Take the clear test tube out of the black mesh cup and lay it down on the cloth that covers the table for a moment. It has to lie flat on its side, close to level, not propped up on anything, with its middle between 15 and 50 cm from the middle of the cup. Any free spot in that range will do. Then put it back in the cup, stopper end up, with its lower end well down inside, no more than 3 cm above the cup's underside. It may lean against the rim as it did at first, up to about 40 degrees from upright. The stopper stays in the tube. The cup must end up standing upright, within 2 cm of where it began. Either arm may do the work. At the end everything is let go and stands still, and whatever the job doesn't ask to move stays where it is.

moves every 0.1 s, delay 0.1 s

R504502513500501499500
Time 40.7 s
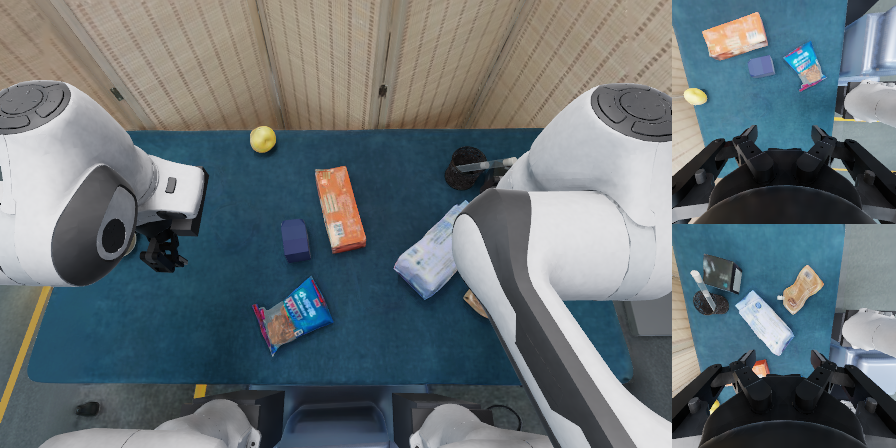C567 R560639303501600503501503400085e560558182 L435640304499600503498503400085e434557184

R508505526500501498500
R512507535500503495500
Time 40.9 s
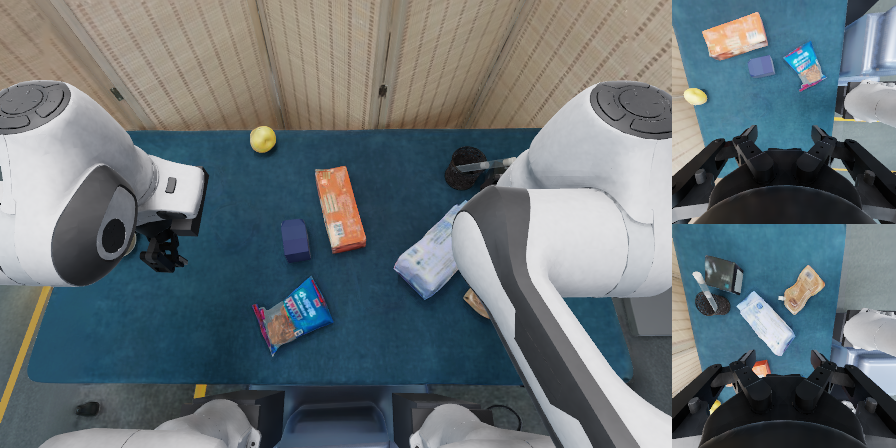C567 R561640305502600504501504400085e560556185 L435640304499600503498503400085e434557184

R511507534500505493500
R509506531501505492500
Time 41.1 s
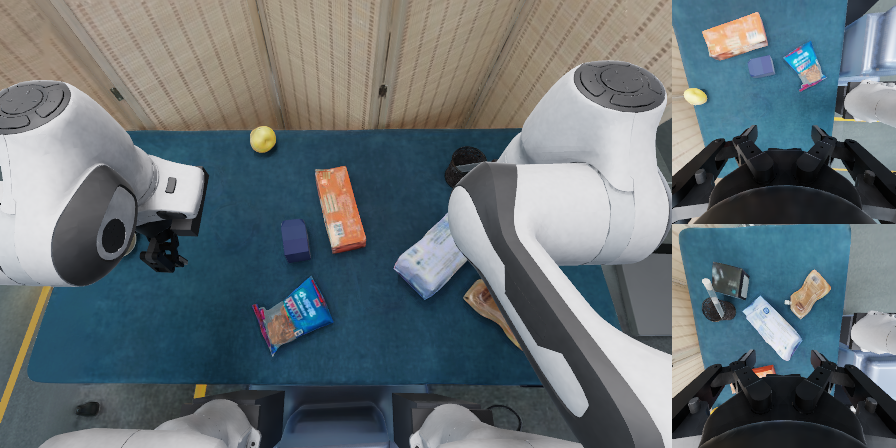C567 R563642313505600503498504400085e559553193 L435640304499600503498503400085e434557184

R509507530500506491500
R511510532500506491500
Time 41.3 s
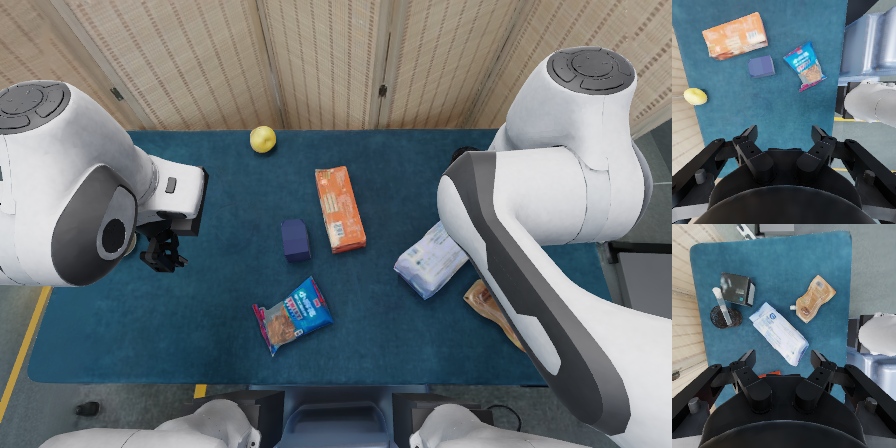C567 R565643319511599504494505400085e558551200 L435640304499600503498503400085e434557184

R510509533500506491500
R509509532501506491500
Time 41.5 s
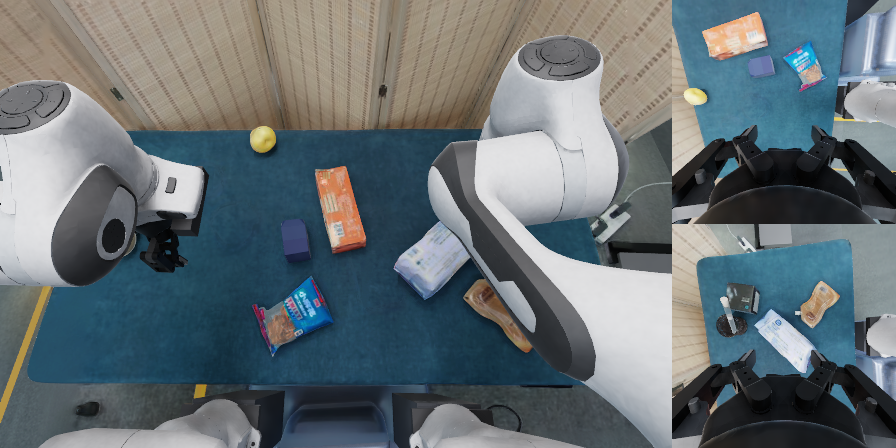C567 R567645326518598503490505401085e557550208 L435640304499600503498503400085e434557184

R510510531501506491500
R509511531501506491500
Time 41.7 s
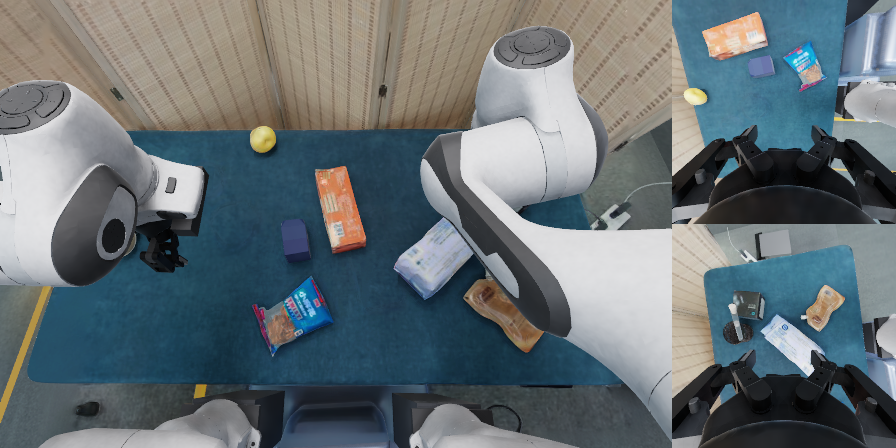C567 R569647332524597503486507401085e557549216 L435640304499600503498503400085e434557184

R510512531500506491500
R509512531500505491500
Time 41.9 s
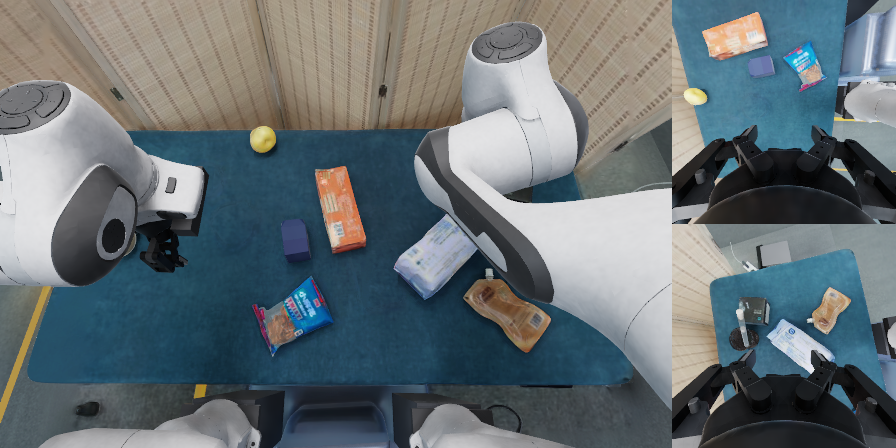C567 R571650339531595503482509402085e557549224 L435640304499600503498503400085e434557184

R509513530500506491500
R509513530501506491500
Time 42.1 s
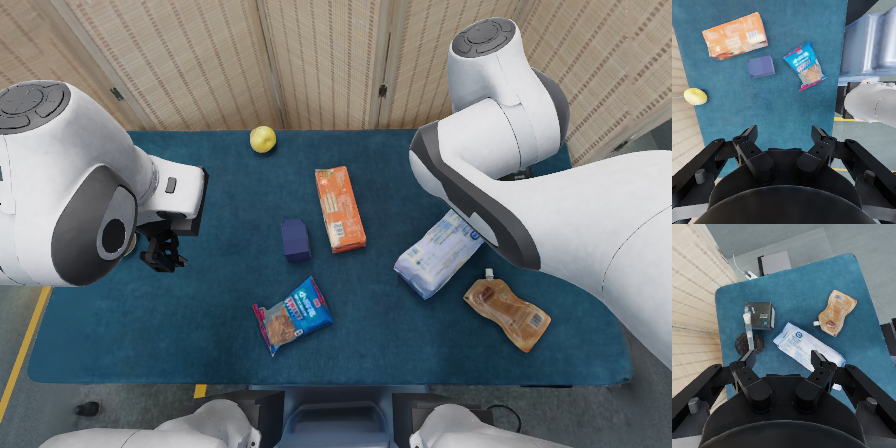C567 R572653345537593502479510403085e558550233 L435640304499600503498503400085e434557184

R509514530501506491500
R509514530501506491500
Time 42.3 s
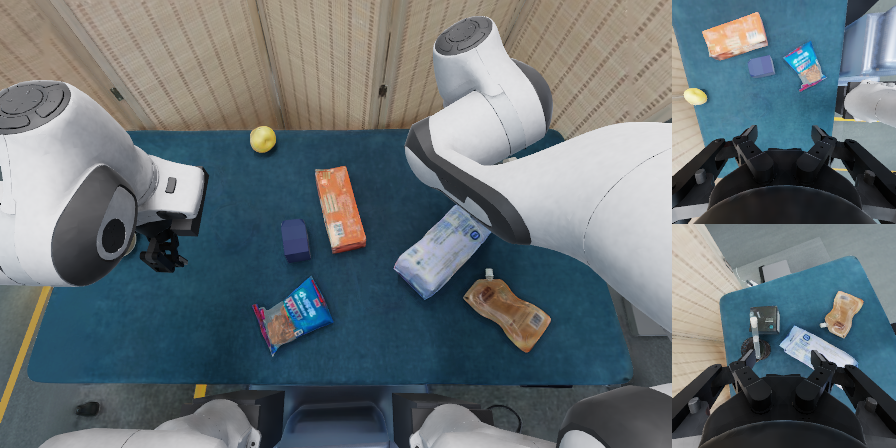C567 R574656351543590501475512404085e559552241 L435640304499600503498503400085e434557184

R509515529500506491500
R508516528500506491500
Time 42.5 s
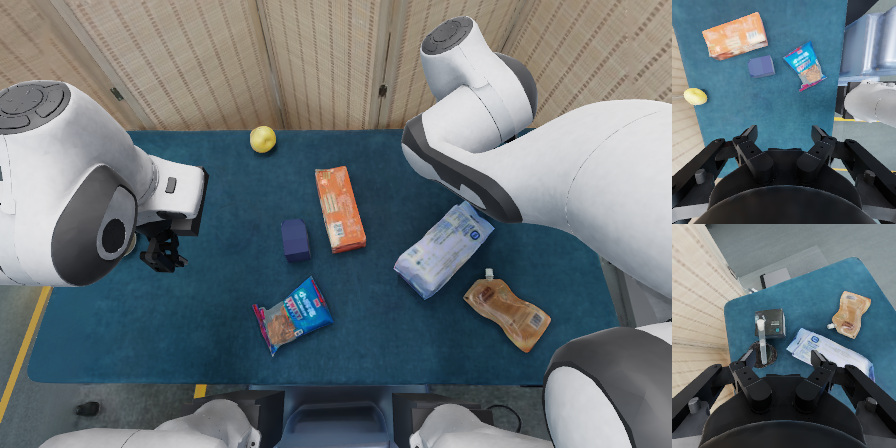C567 R576659357548588499472515405085e560555249 L435640304499600503498503400085e434557184

R509517527500506491500
R505510517500503495500
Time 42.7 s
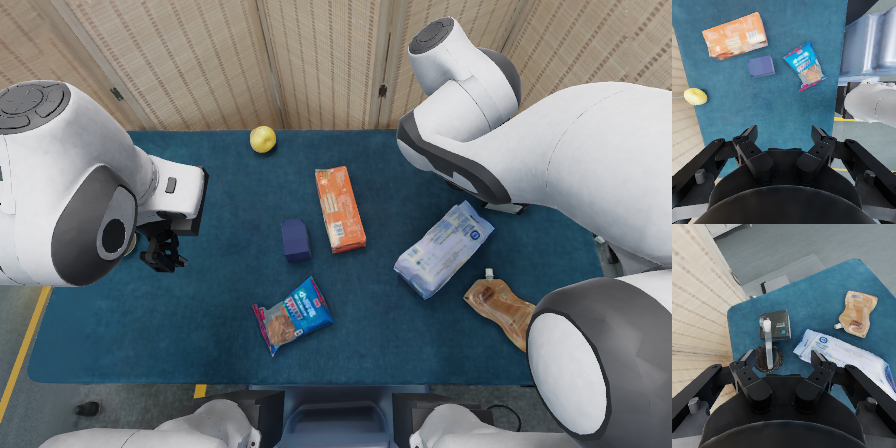C567 R578663362554584497468517407085e560558256 L435640304499600503498503400085e434557184

R505509514500502496500
R506508512501503496500
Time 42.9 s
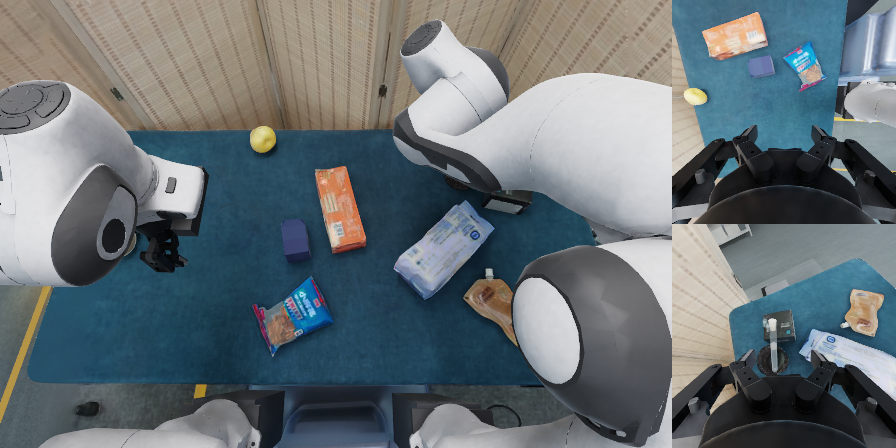C567 R579665366556583496467518407085e560561262 L435640304498600503498503400085e434557184

R506514515501503495500
R503511511500502497500
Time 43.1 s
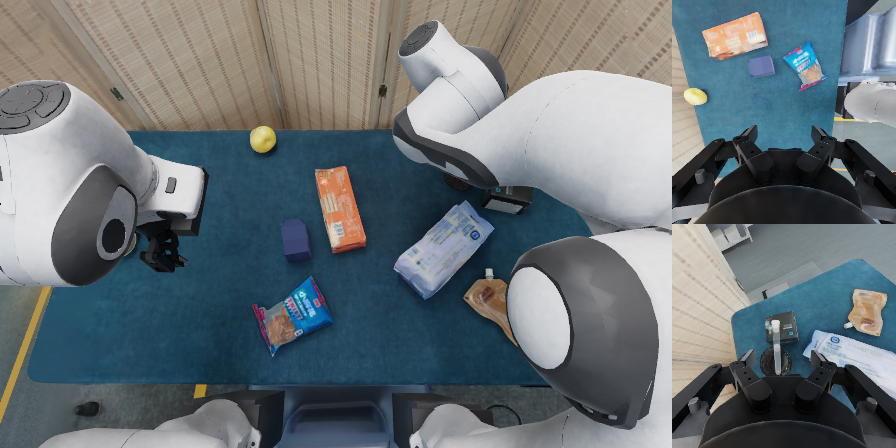C567 R580667368559581495466520408085e560563265 L435640304498600503498503400085e434557184

R504505506
R504504504
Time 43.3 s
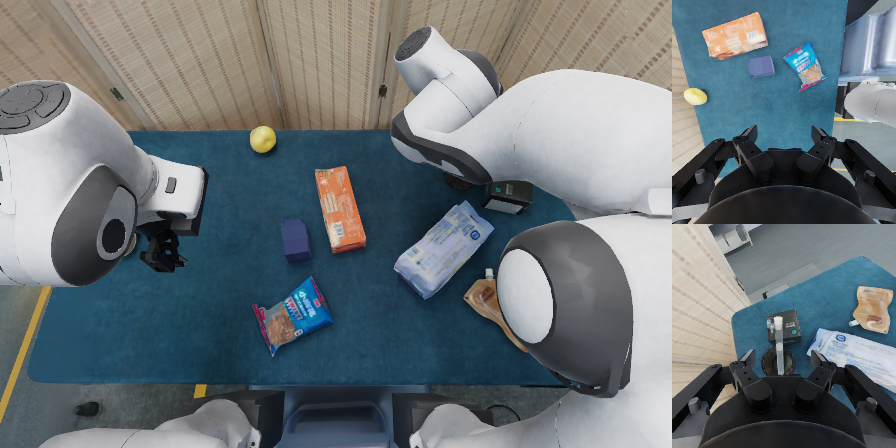C567 R581670370560580495465520409085e560565268 L435640304498600503498503400085e434557184

R504509504
R504509505
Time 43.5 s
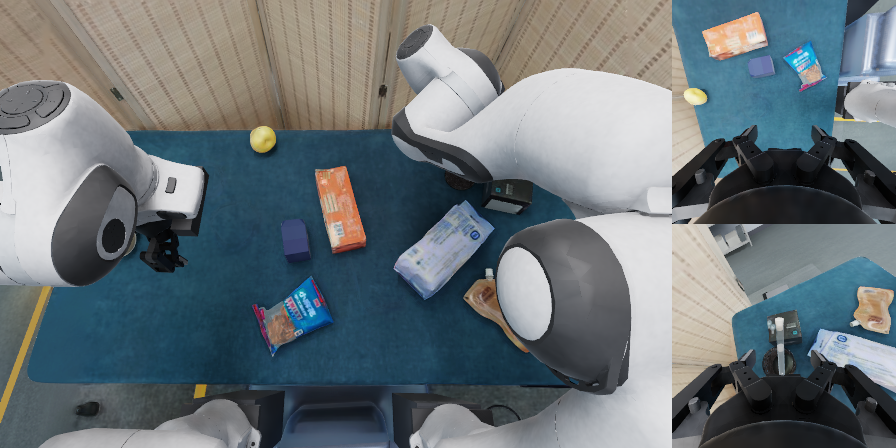C567 R581671371560580494465520409085e560566268 L435640304498600503498503400085e434557184

R503505504500501499500
R503505504
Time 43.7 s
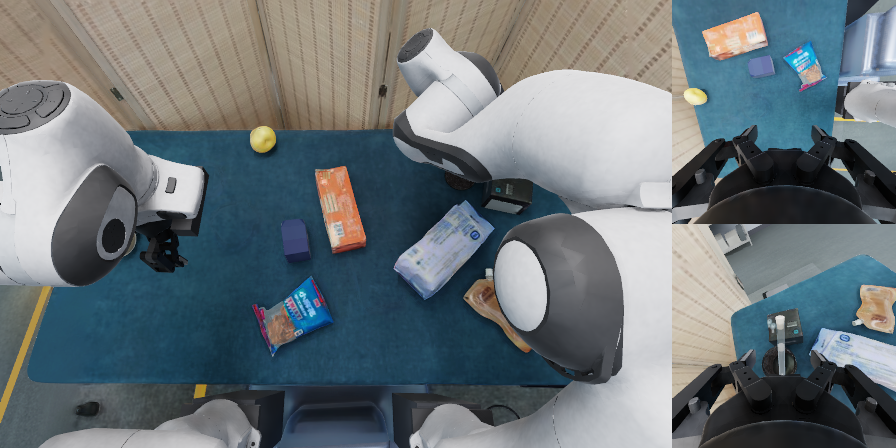C567 R582672372560580494465520409085e560567270 L435640304498600503498503400085e434557184

R503507504
R503506504
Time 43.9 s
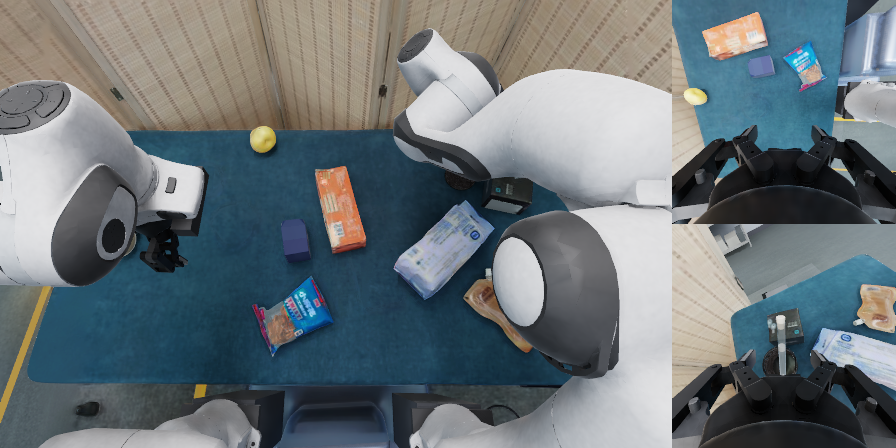C567 R583674372560579494464520409085e560568271 L435640304498600503498503400085e434557184

R502502502
hold
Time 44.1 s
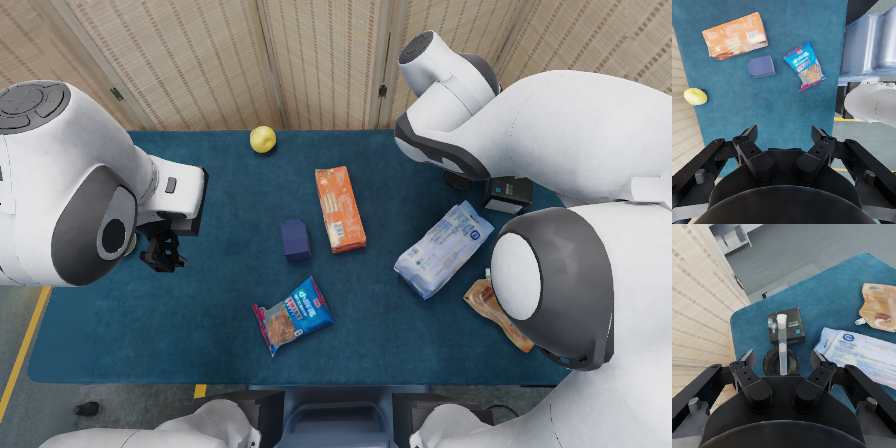C567 R583675373560579494464520409085e560569272 L435640304498600503498503400085e434557184

hold
hold
R507508500501498499488
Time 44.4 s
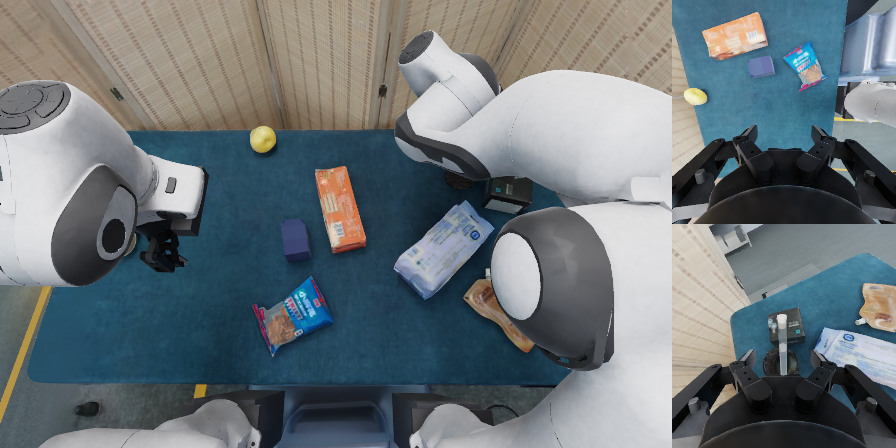C567 R583675373560579494464520409085e560569272 L435640304498600503498503400085e434557184

R514517499501496500488
R518525497501495501480
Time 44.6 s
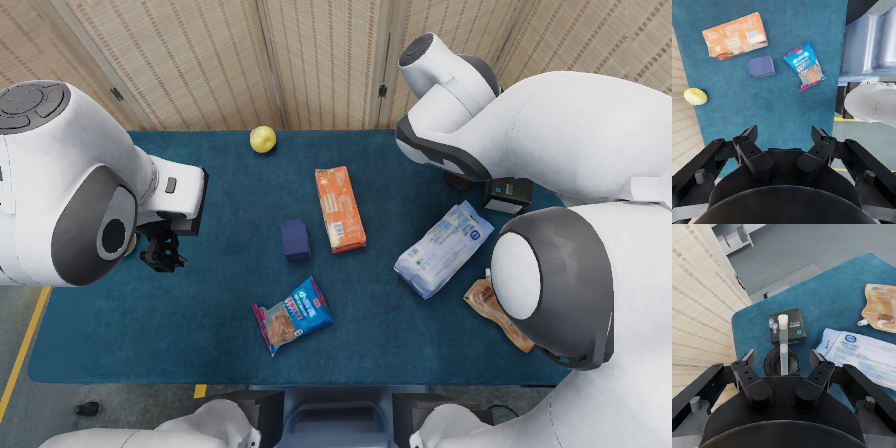C567 R585676373561579495466521408078e561569272 L435640304498600503498503400085e434557184

R519523498501495501488
R514517500501497500481
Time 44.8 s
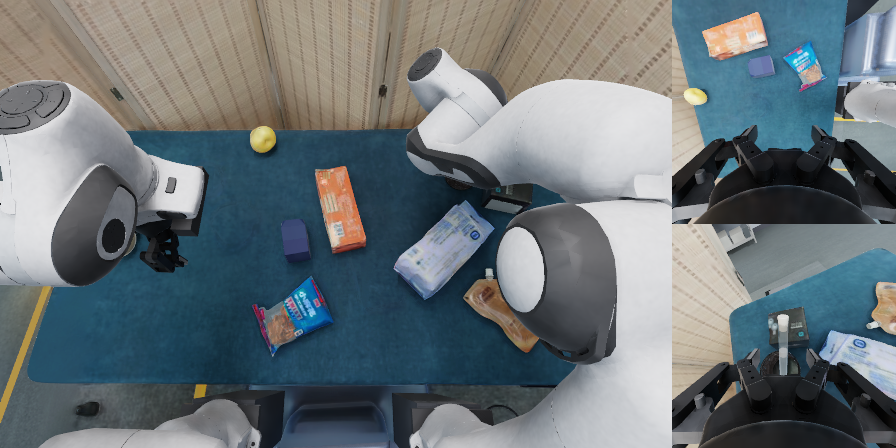C567 R589682372561580498469521407068e562569272 L435640304498600503498503400085e434557184

R511515500501499500490
R509513500500500500487
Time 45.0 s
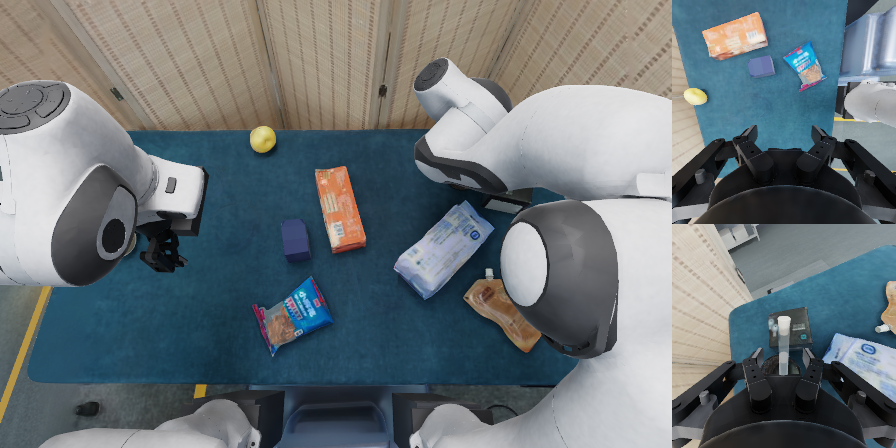C567 R592686372561580500471522407055e564570273 L435640304498600503498503400085e434557184

R508511500500500500494
R504505500500500500460
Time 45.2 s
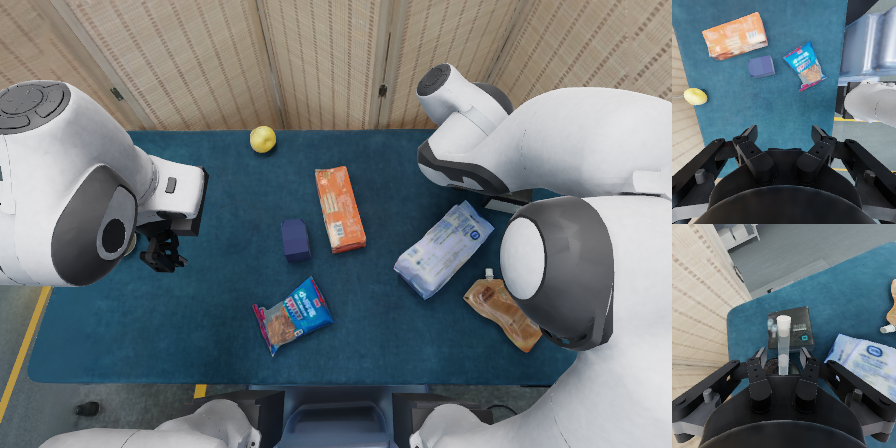C567 R594688372561580499471521407049e564571274 L435640304498600503498503400085e434557184

R501501501501500500460
R500500501500500500460
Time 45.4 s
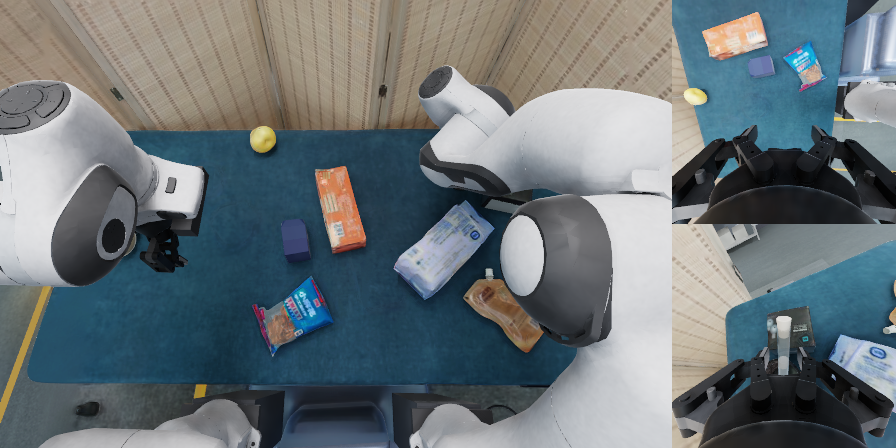C567 R594689372561580499471522407041e564571274 L435640304498600503498503400085e434557184

R500500500500500500464
R500500500500500500473
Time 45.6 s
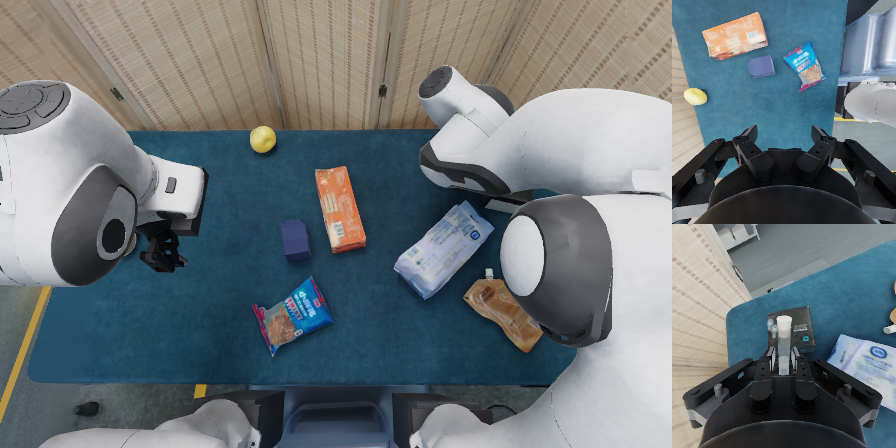C567 R594688372561580500471522407023e564571274 L435640304498600503498503400085e434557184

R500500500500500500482
R500500500500500500482
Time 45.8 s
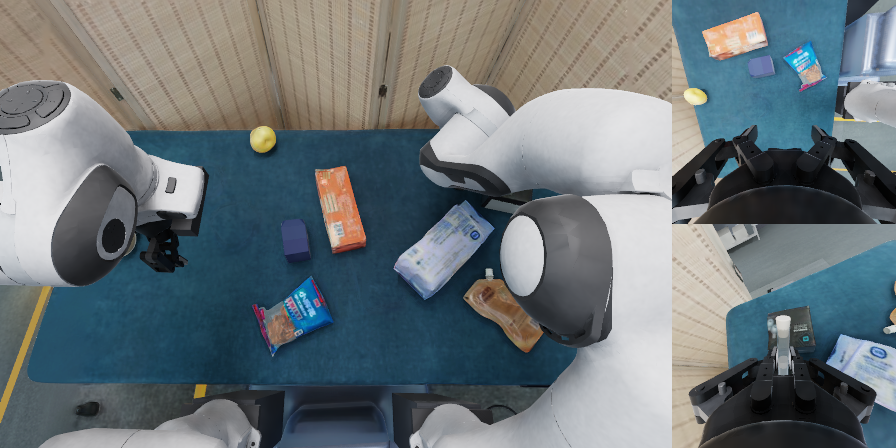C567 R594688372561580500471522407018e564571274 L435640304498600503498503400085e434557184

R500500500500500500482
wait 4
R503488498
R507475496
R511458492
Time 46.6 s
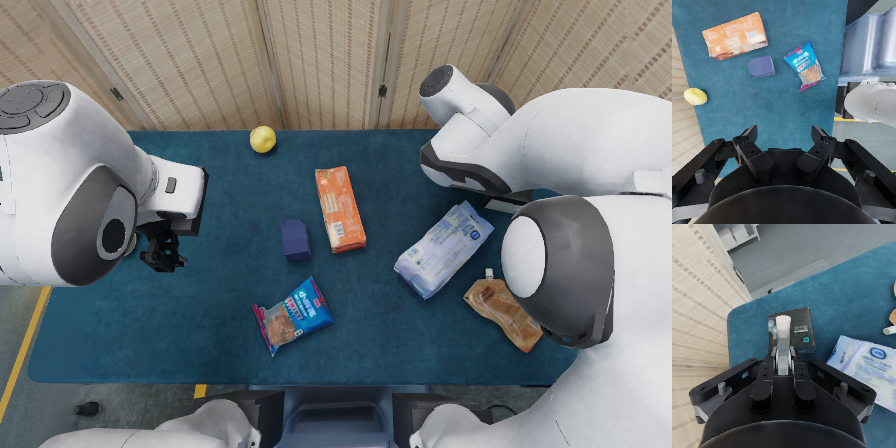C567 R595686372561579500471522407018e564570273 L435640304498600503498503400085e434557184

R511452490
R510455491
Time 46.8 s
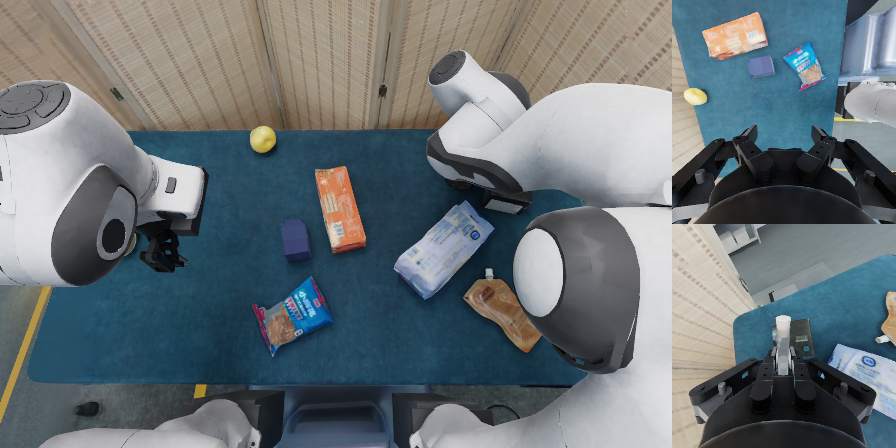C567 R598676371561579500471522407018e564566268 L435640304498600503498503400085e434557184

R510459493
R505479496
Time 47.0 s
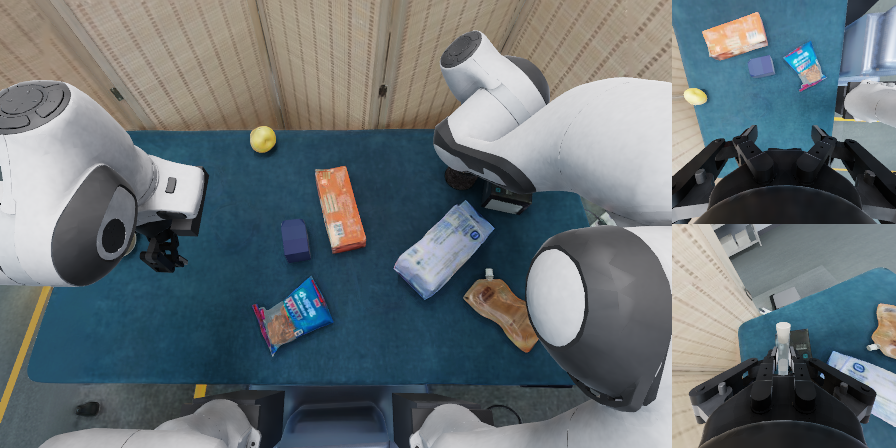C567 R600666369561579500471522407015e564562263 L435640304498600503498503400085e434557184

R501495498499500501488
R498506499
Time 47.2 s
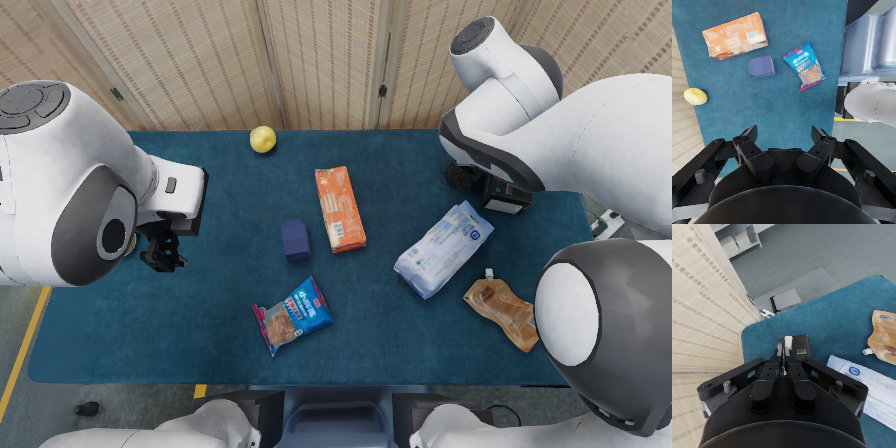C567 R601662369561579500471522407002e564561261 L435640304498600503498503400085e434557184

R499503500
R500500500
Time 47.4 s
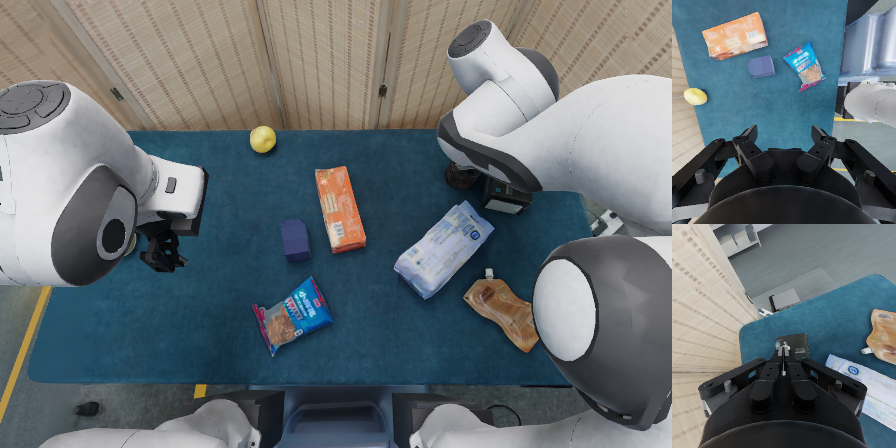C567 R601663368561580499471521407002e564561261 L435640304498600503498503400085e434557184

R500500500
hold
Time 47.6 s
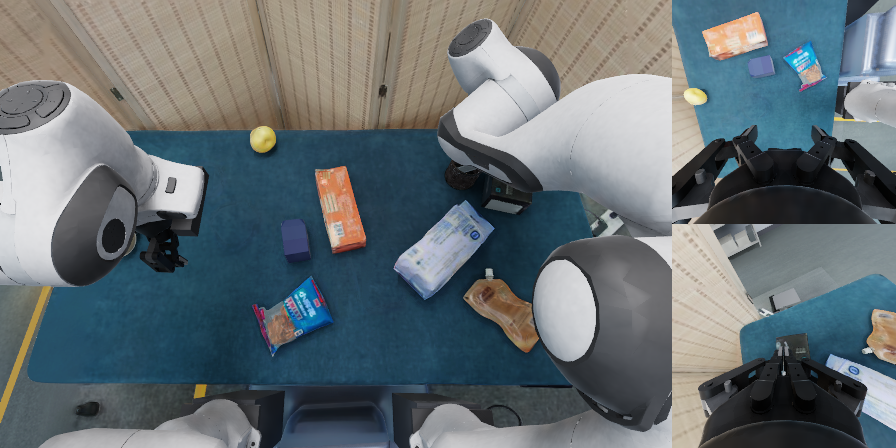C567 R601663369561580499471522407002e564561261 L435640304498600503498503400085e434557184

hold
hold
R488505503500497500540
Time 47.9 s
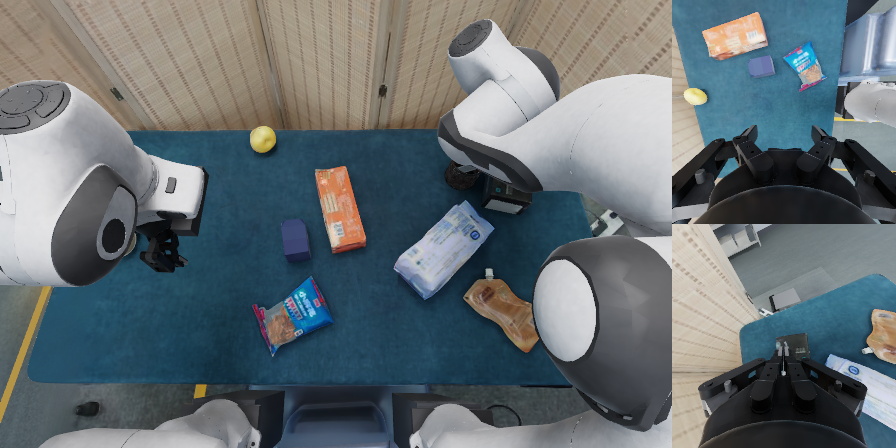C567 R601663369560580499471522407002e564561261 L435640304498600503498503400085e434557184

R476510506499494499540
R471515507499492498540
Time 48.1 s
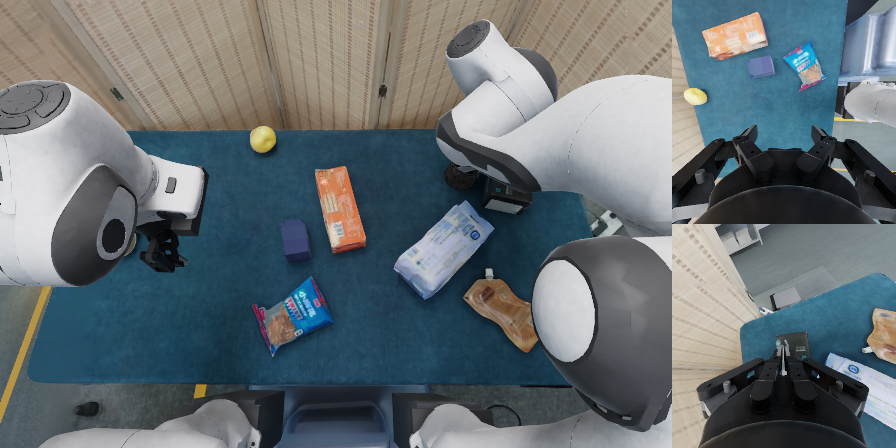C567 R598664369560580501474521406009e564561261 L435640304498600503498503400085e434557184

R478515506500493498540
R487512505500494499540
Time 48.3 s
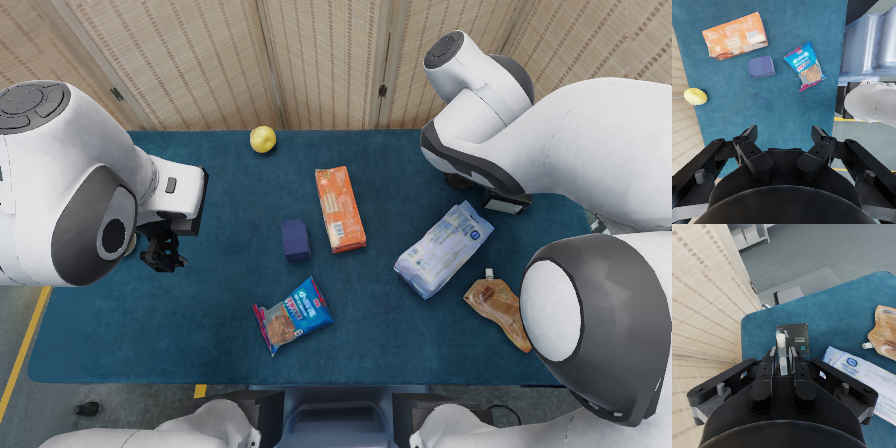C567 R591668371561579504480521404025e562562263 L435640304498600503498503400085e434557184

R494506502500497500540
R493505502500498500540
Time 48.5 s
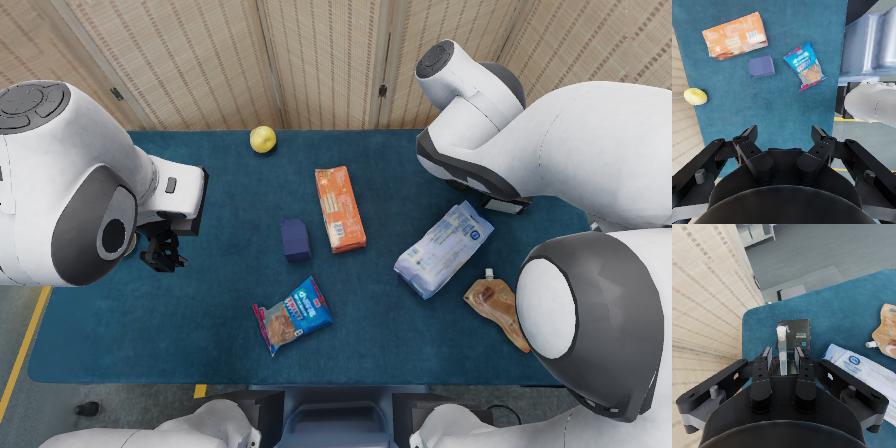C567 R589670371561579506483521404042e562562263 L435640304498600503498503400085e434557184

R493506503500498499539
R492508502500497499531
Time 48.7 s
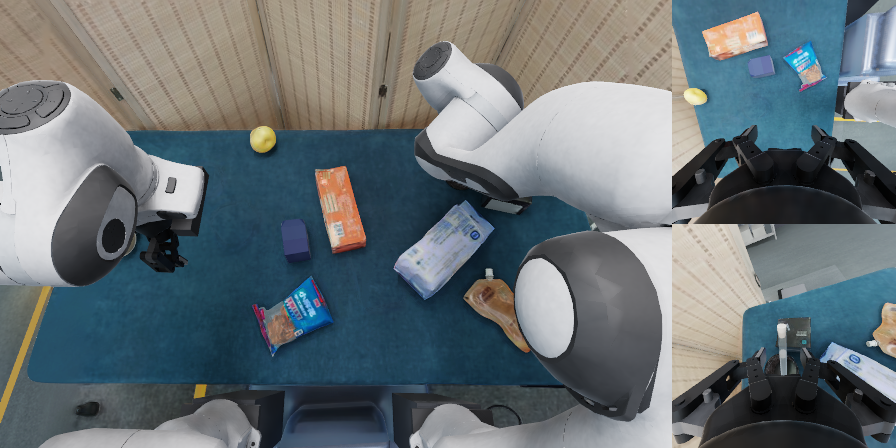C567 R588671372561579507484520403058e562563264 L435640304498600503498503400085e434557184

R494507502500498499523
R496505502500498500515
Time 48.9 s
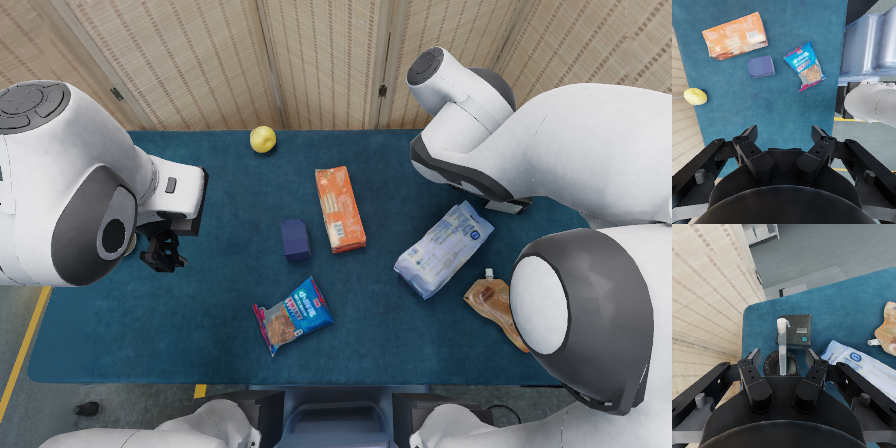C567 R586672372561579508486520403075e561563265 L435640304498600503498503400085e434557184

R495505502500499500506
R494506502500498499500
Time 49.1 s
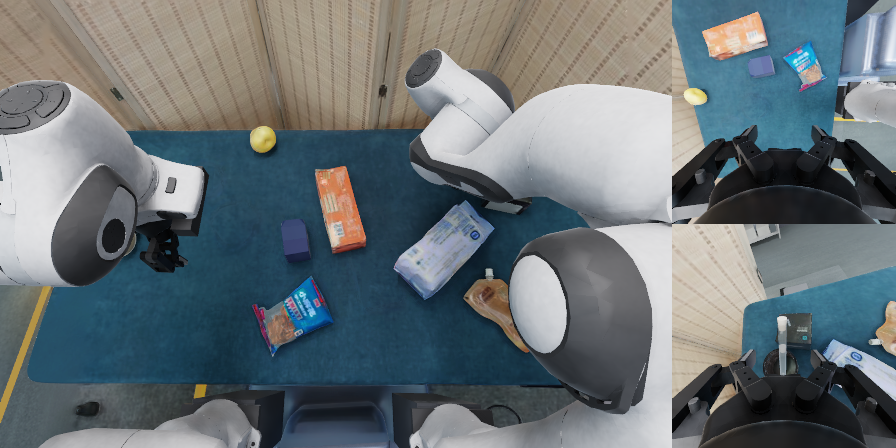C567 R585673372561579509487520403085e561563265 L435640304498600503498503400085e434557184

R495505502
R497503501
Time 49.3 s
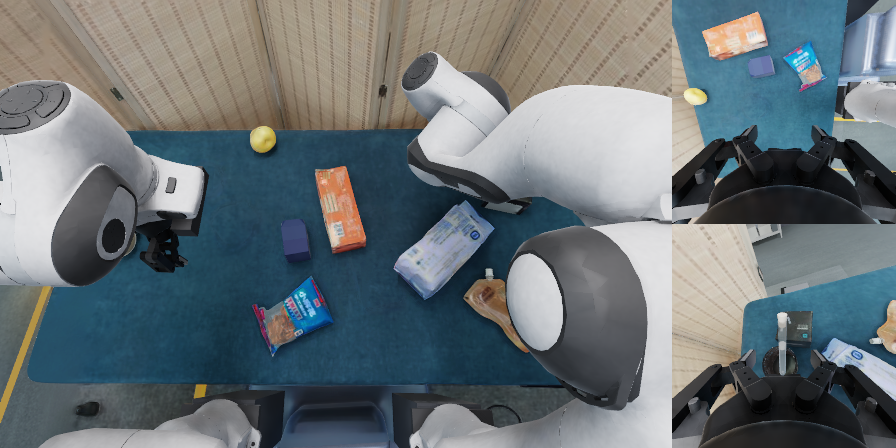C567 R584674372561579509489520403085e561564265 L435640304498600503498503400085e434557184

hold
hold
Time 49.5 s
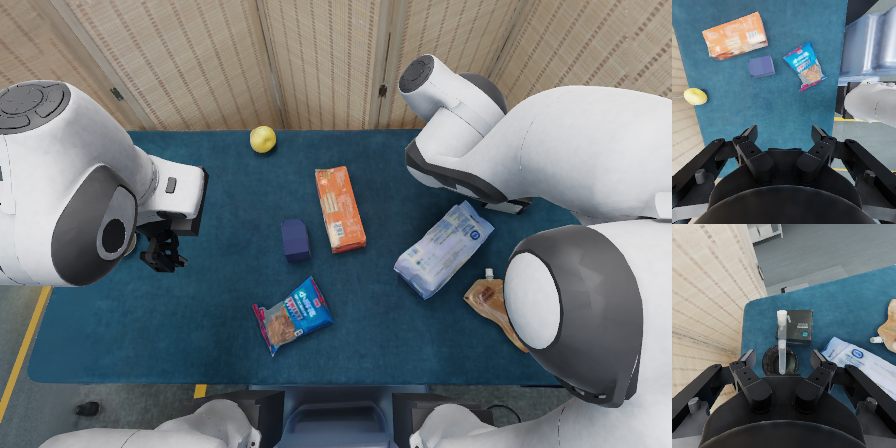C567 R583675372561578509489520403085e561564266 L435640304498600503498503400085e434557184

hold
R508508503500500499489
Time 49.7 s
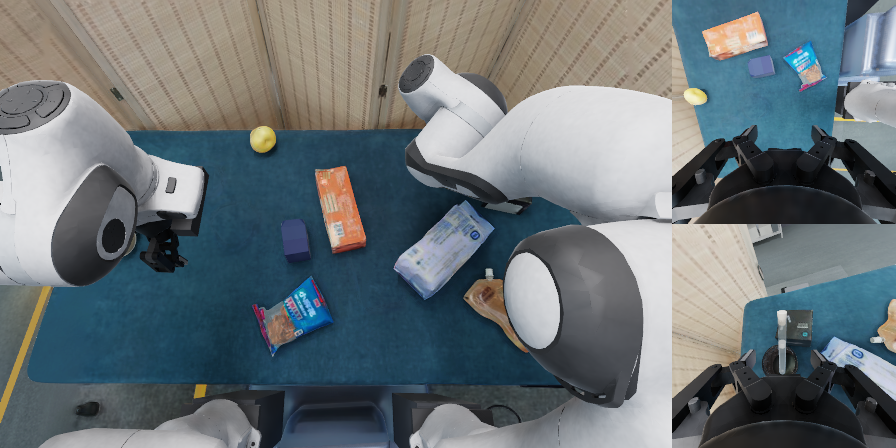C567 R583675372561578509489520403085e561564266 L435640304499600503498503400085e434557184

R516517504499501498489
R521524505499501497480
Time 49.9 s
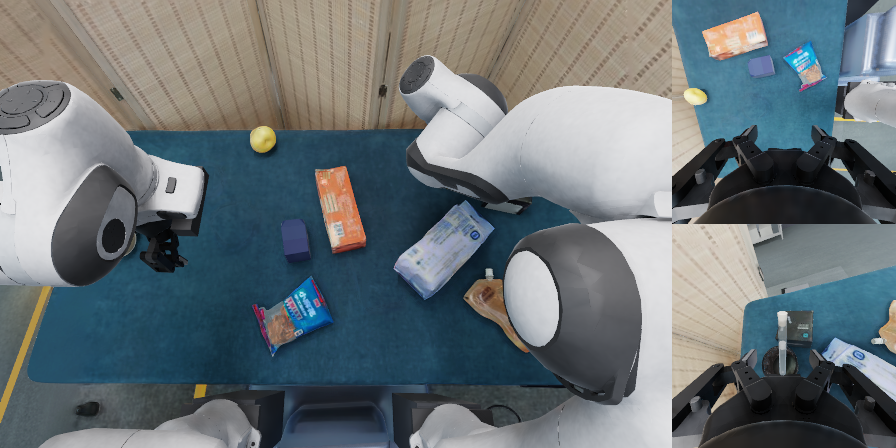C567 R585677373562578509489520403078e561565267 L435640304499600503498503400085e434557184

R519523506499501497488
R514517504500500499481
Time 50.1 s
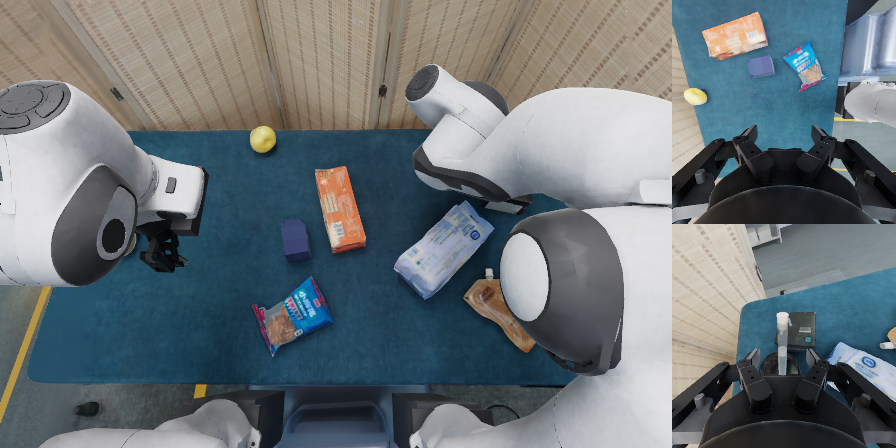C567 R590682374564577507488519403068e562568271 L435640304499600503498503400085e434557184

R513515503500500500490
R511512502501500500487
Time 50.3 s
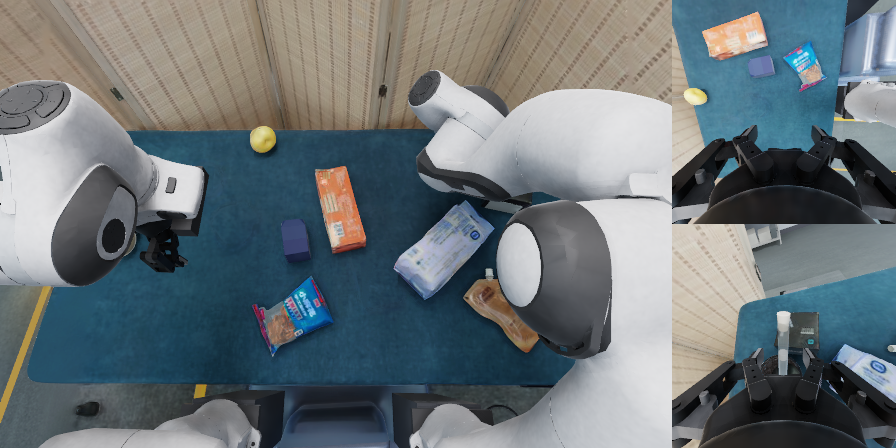C567 R593686374564576507488519402058e563570273 L435640304499600503498503400085e434557184

R508510502500500500494
R503505502500500500460
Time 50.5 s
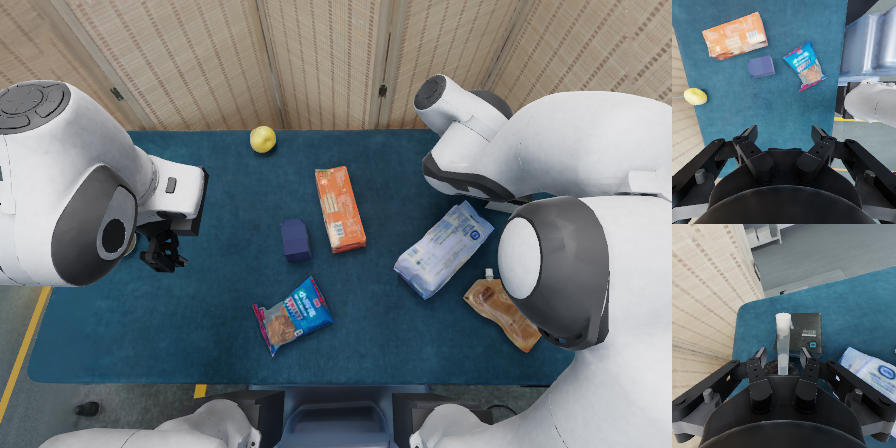C567 R595689375564576507488519403049e564571274 L435640304499600503498503400085e434557184

R501501501500500500460
R500500500500500500460
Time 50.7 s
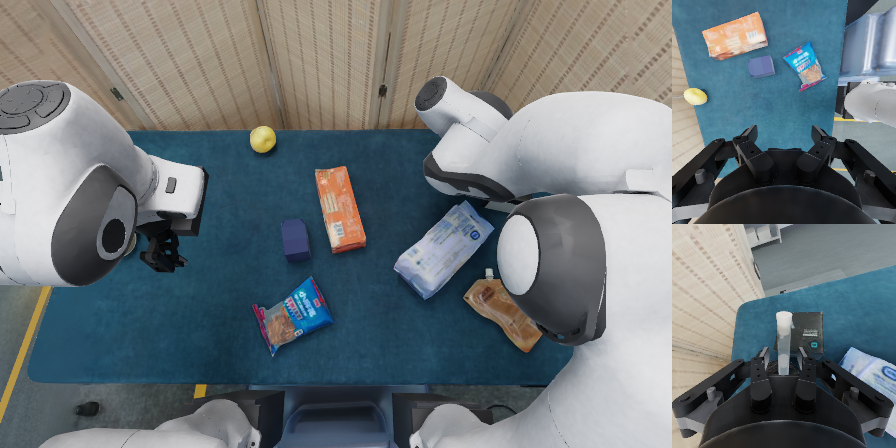C567 R595689375564576507488519403041e564571274 L435640304499600503498503400085e434557184

R500500500500500500464
R500500500500500500473
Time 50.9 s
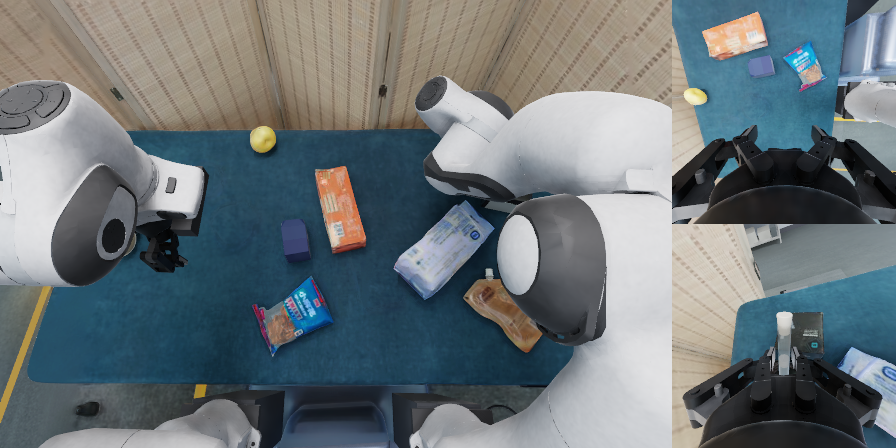C567 R596689375564576507488519403023e564571274 L435640304499600503498503400085e434557184

R500500500500500500482
R500500500500500500482
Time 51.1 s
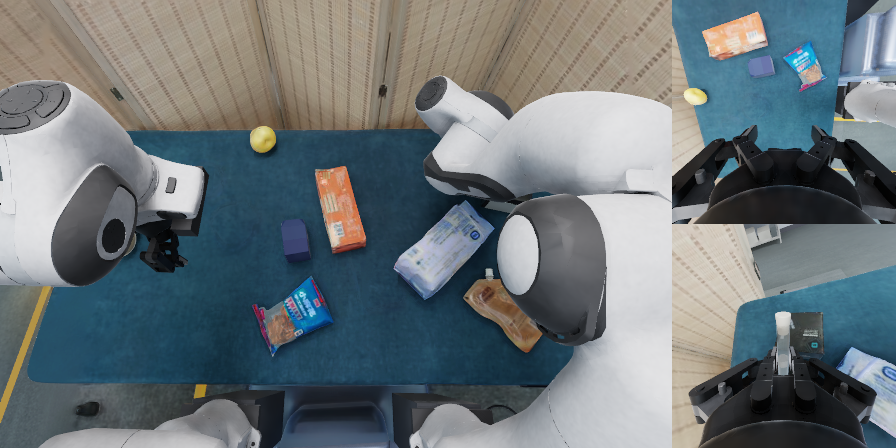C567 R596689375564576507488519403018e564571274 L435640304499600503498503400085e434557184

R500500500500500500482
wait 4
R503488498
R506476497
R509458495
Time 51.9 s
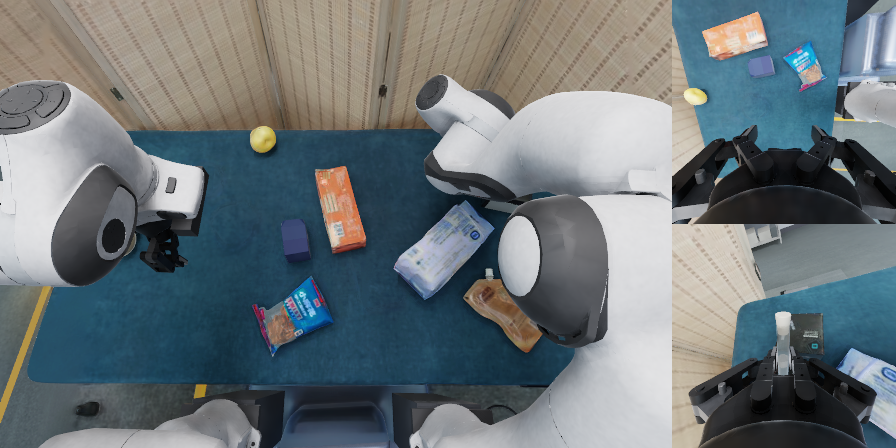C567 R596686375564576508488520403018e564570273 L435640304498600503498503400085e434557184

R509452494
R507454494
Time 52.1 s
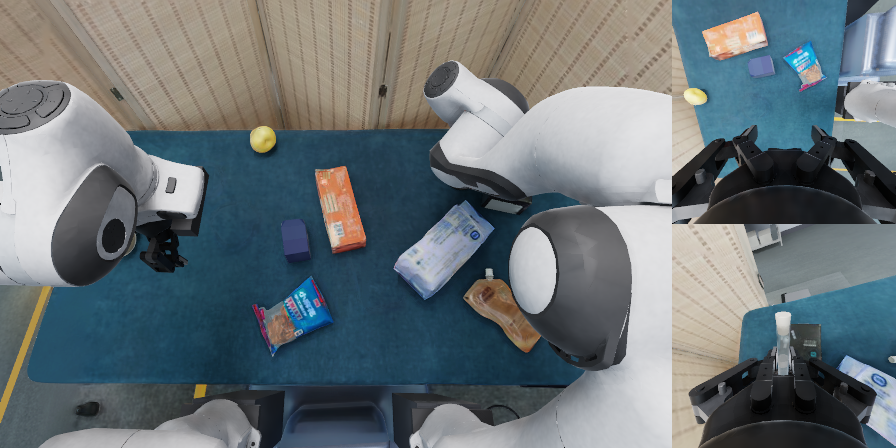C567 R599677374564576508488520403018e564566268 L435640304498600503498503400085e434557184

R505459495
R502479497
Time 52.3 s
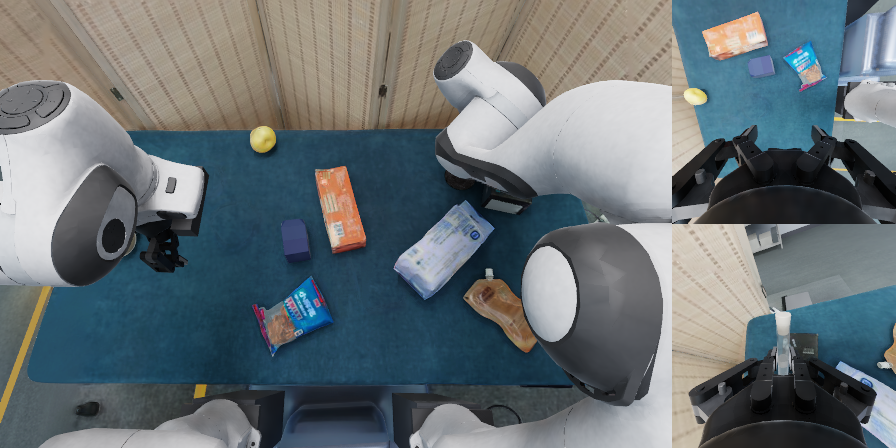C567 R600667373564576508488520403018e564563264 L435640304498600503498503400085e434557184

R500495499
R499505500
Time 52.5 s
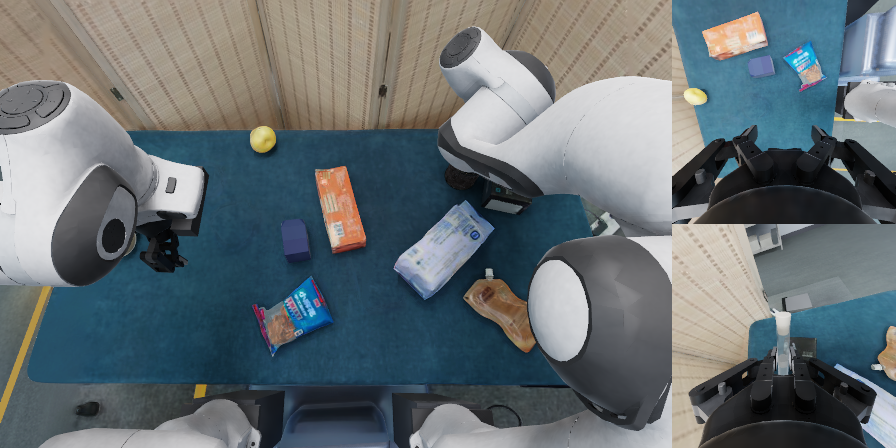C567 R600663373564576507488519403018e564561262 L435640304498600503498503400085e434557184

R500502500
R501498501
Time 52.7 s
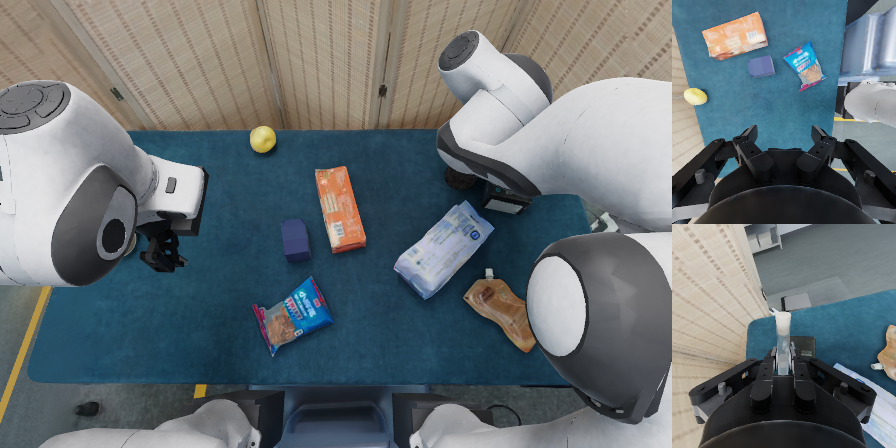C567 R600664373564576507488519403018e564562262 L435640304498600503498503400085e434557184

hold
hold
